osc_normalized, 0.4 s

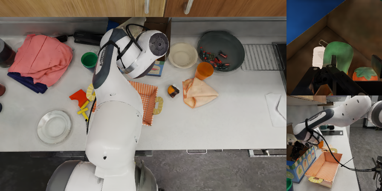R 878 190 102, 46 45 -77, 78 -61 12, 63. Camera 416 -4 795, 29 9 -95, 30 -96 1

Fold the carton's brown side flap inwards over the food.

[0.053, -0.310, 0.354, -0.037, -0.311, -0.224, -0.43]
